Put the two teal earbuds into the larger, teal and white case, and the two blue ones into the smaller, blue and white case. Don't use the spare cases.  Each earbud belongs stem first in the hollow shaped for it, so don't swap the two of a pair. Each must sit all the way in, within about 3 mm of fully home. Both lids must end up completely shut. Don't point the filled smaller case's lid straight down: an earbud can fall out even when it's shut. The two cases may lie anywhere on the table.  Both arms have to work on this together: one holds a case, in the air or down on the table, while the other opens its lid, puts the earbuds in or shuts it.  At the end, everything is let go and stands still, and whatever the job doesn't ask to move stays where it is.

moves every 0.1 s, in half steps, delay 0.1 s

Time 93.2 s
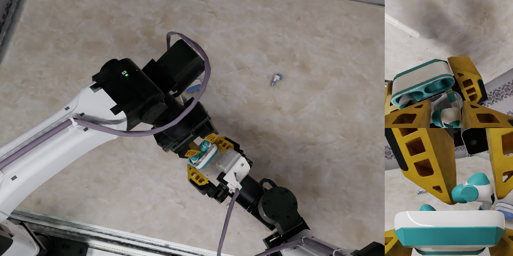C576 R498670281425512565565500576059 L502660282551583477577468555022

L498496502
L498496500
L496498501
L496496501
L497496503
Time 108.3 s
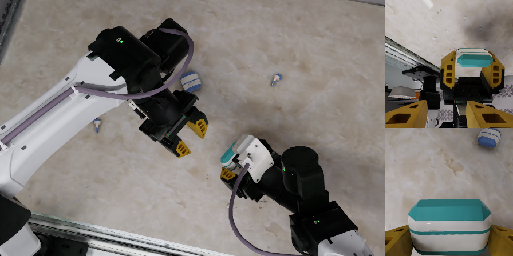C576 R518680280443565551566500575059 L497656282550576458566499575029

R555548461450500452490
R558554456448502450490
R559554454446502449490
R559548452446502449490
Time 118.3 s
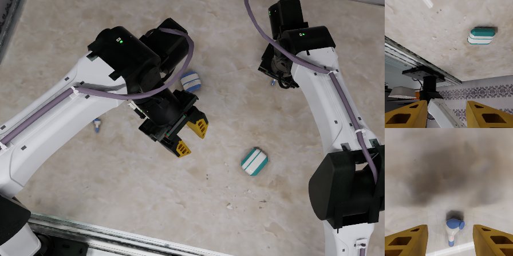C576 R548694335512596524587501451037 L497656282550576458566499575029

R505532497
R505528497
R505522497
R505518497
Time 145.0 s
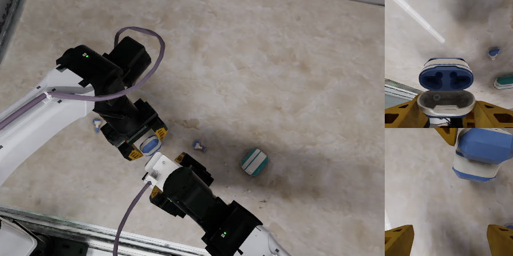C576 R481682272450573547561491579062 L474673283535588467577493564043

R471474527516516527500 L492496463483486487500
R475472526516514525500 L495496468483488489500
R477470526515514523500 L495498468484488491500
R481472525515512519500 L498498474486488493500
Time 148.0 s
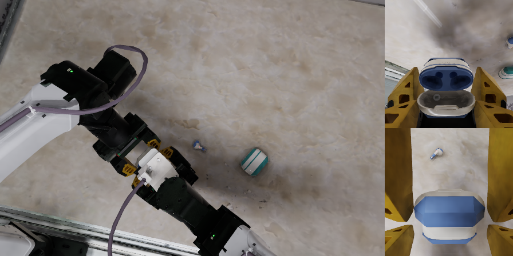C576 R472682277442556560570496571062 L472672276544581461571495570043

R488496511505498505500
R490494508505498503500
R491490506
R493490506
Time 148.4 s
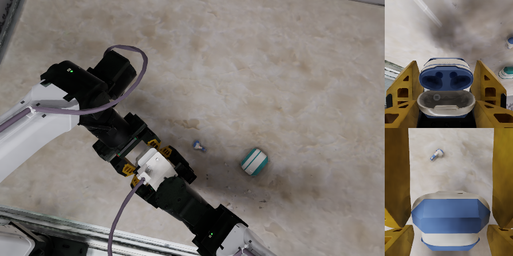C576 R471683278442554560570496571062 L472672276544581461571495570043

R493490506
R495492505
R495492503
R495492503
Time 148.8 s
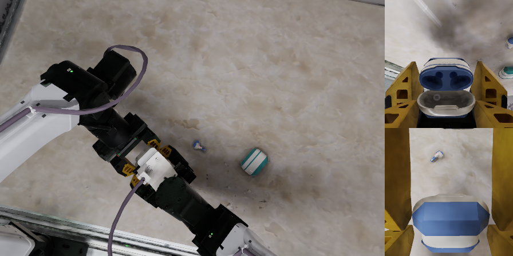C576 R471682278441554561570496571062 L472672276544581461571495570043

R495494503
R495494503
R495494503
R495492503
R497492503
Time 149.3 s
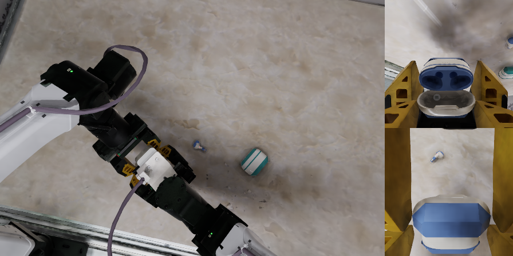C576 R471682279441554561570496571062 L472672276544581461571495570043

R498496500
hold
hold
R500500500498500502491
R500500500498500502491
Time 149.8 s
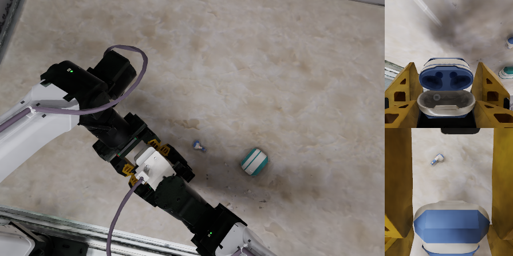C576 R471682279441553561570495571060 L472672276544581461571495570043

R500500500500500500482
R500500500500500500482
R500500500500500500482
R500500500500500500482
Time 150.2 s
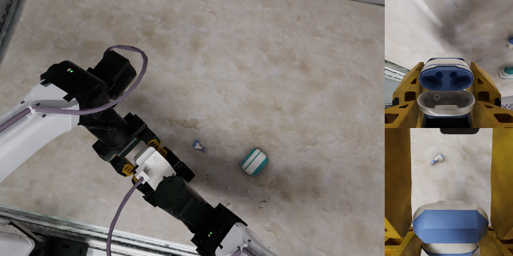C576 R471682279441553561570495571044 L472672276544581461571495570043

R500500500500500500491
R500500500500500500491
R500500500500500500491
hold
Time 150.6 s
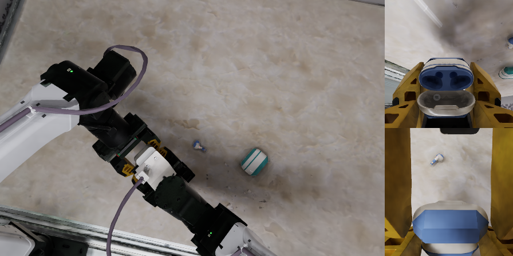C576 R471682279441553561570495571044 L472672276544581461571495570043

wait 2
L500500502502500500516
L500500502502500500516
L500500502502500500510
hold
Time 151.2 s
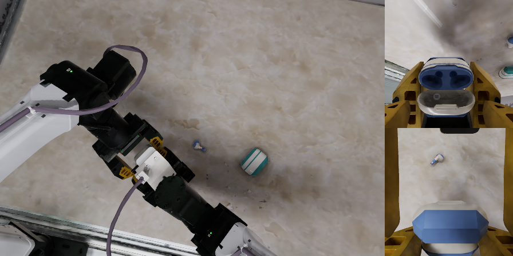C576 R471682279441553561570495571044 L472672276544581461571495570058

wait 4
L498496502
L495490505
L490482508
L486474511
L485474505
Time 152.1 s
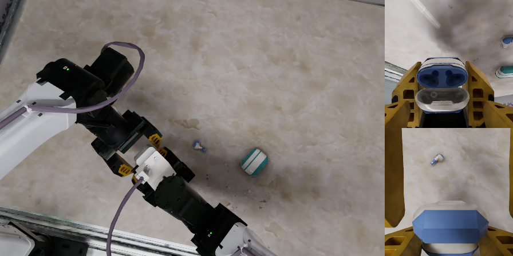C576 R471682279441553561570495571044 L472671278545582463571493570058

L483476498495502503500
L486484491493502504500
L489490488493502504500
L491496488493502504500
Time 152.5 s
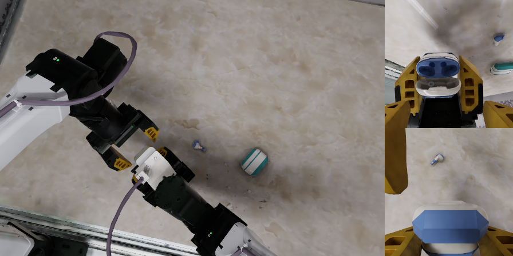C576 R471682279441553561570495571044 L471667280545582464570492571058

L493498489493502504500
L494498491494502501500
L494498491494502501500
L496500493
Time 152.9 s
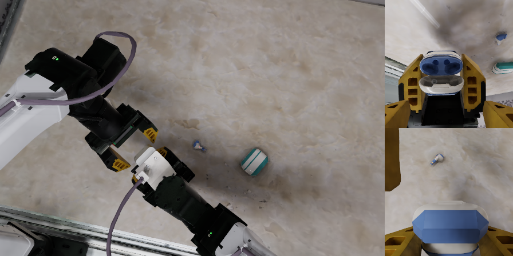C576 R471682279441553561570495571044 L470667279545582463571493570058

L499500494
hold
hold
L502504500
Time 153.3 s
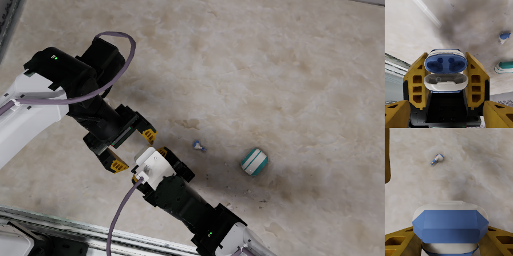C576 R471682279441553561570495571044 L470667279544581462571494570058

L502504500
L502504500
L502504500
L502504500
L502504500
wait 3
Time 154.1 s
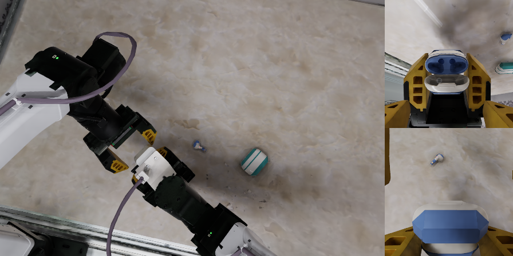C576 R471682279441553561570495571044 L470667279544581461571495570058

hold
R503488493503498505490 L481514516507506503495
R505476487506498509490 L462528533516512507495
R511456475512494518490 L443542548521520512493
R518440461515492523490 L432548554526526517493
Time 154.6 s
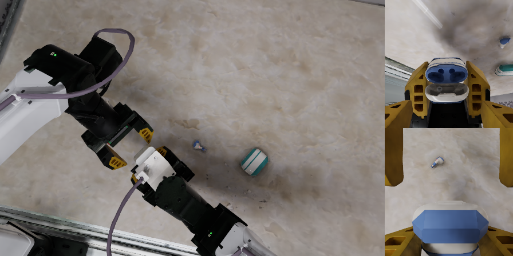C576 R471681279440551562570496571044 L467669281543582462573494568053

R518422459520490526490 L434548554528530516493
R514398460526490533490 L431546556529534518493
R511390459529488537490 L430546563529536518493
R513400456526488535490 L434544562529536518493
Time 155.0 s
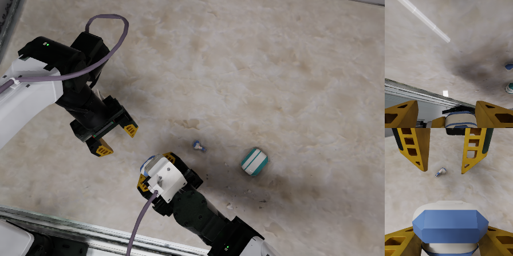C576 R474673275434540564569498573044 L458676287534587464580493559043

R511400457526486535490 L432546562527538519495
R513398458529486537490 L428546563525540519500
R512406461526486533490 L434542562522538518500
R516398470531484536490 L433542560520538518500
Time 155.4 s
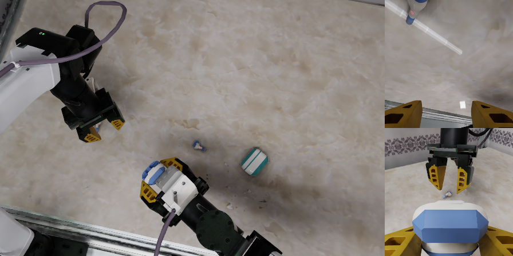C576 R476661271427522564566500575044 L449682294523591466589494546038

R518396480531484538490 L438538555518536518500
R517414484528486533490 L451530546516530517500
R518422498525490529490 L465518535513522513500
R515434503522490526490 L477508526510514510500
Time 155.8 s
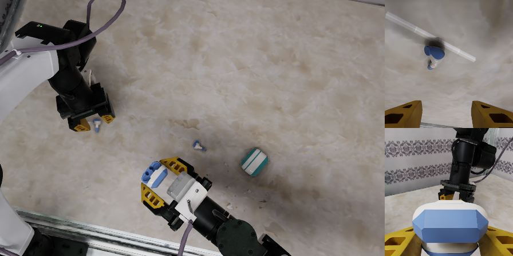C576 R477650270421503561562501579044 L442687300514594468594497533038

R516446507519490522490 L484504520510508508500
R510460508514490517490 L485504518508506508500
R505468505511490514490 L485506514508504508500
R503470503509492512490 L485506514508504507500
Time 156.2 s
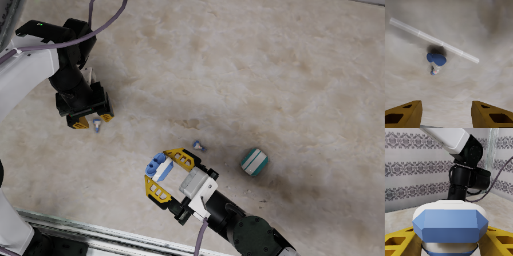C576 R479643272420490559560499580044 L441687301512594469596497529038

R501470506509492512490 L489504513506502507500
R500472508507494513490 L492504510505500505500
R500476510505494511490 L497502505
R502478508505494511490
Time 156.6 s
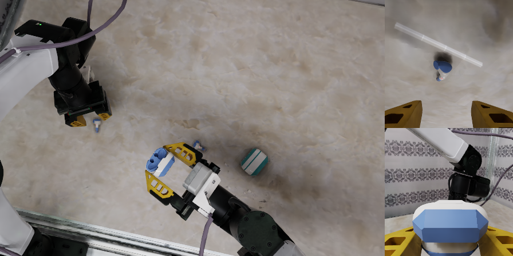C576 R479641274419485557558498581044 L439688302509595471596499528038

R501480504504494509490
R500486500502496508490
R500488498501496506490
R502490498
